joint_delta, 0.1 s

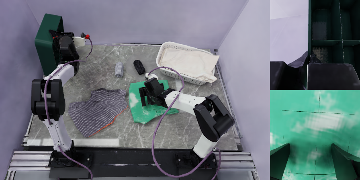R joints 38 99 54 -11 14 18, 325 -93 41, 58 14 -81, 26 -97 2, 83. L joints 0 112 78 37 -30 101, 560 419 305, 87 49 5, -4 17 -99, 3. Camera -147 22 964, 50 -2 -87, 0 -100 3

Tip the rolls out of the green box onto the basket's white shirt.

R498505509500489483501 L500500500500500500497
